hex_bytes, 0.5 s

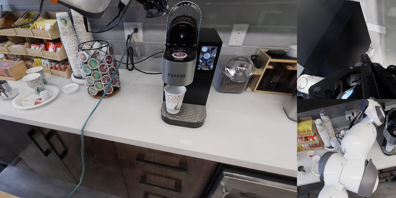R 79 81 673, 76 58 30, 46 -80 38, 0. Camera 483, -2 60 80, 100 3 0

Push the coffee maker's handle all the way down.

60C7C66D6807803801FFD
